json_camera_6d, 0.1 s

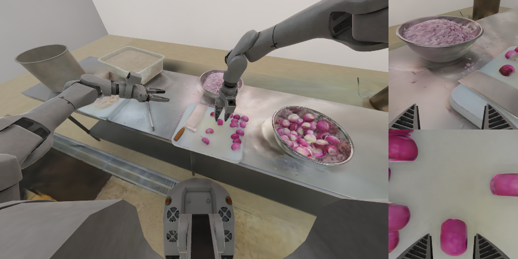R 163 -63 733, 1 58 81, -100 4 -2, 47. L -176 -203 723, 80 -4 60, 43 73 -53, 75. Base. Head 0 54. Camera 626, -1 -58 -81
{"right": {"position": [0.163, -0.063, 0.733], "rotation": [0.044, 0.811, -0.583, -0.999, 0.042, -0.017], "gripper": 0.047}, "left": {"position": [-0.176, -0.203, 0.723], "rotation": [0.418, -0.678, -0.605, 0.427, 0.734, -0.527], "gripper": 0.075}, "base": [0.000, 0.000, 0.000], "head": [-0.001, 0.945]}

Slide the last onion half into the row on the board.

{"right": {"position": [0.163, -0.056, 0.743], "rotation": [0.045, 0.811, -0.583, -0.999, 0.043, -0.018], "gripper": 0.047}, "left": {"position": [-0.176, -0.203, 0.723], "rotation": [0.418, -0.679, -0.604, 0.427, 0.733, -0.529], "gripper": 0.075}, "base": [0.000, 0.000, -0.001], "head": [0.000, 0.943]}
